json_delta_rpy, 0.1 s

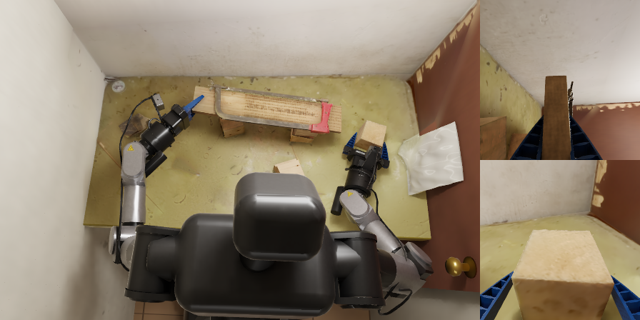R 443 -418 47, 92 -32 -21, -32 -95 0, 100. L 509 180 193, 77 -64 -4, 0 -7 100, 21. Camera -27 28 1275, 30 1 -96, 4 -100 0

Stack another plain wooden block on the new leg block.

{"right": {"position": {"x": 1.2, "y": -0.7, "z": -0.2}, "grip": 1.00}, "left": {"grip": 0.00}}
